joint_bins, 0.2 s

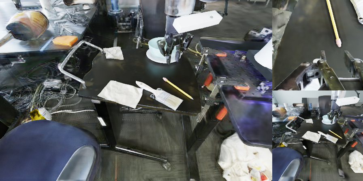R joints 23 16 -20 -157 26 167 39, 356 -18 101, -8 1 -100, 88 46 -7, 37. Camera 439 463 386, 10 -71 -70, -99 -13 -1

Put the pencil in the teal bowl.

112 137 159 126 144 145 109 106
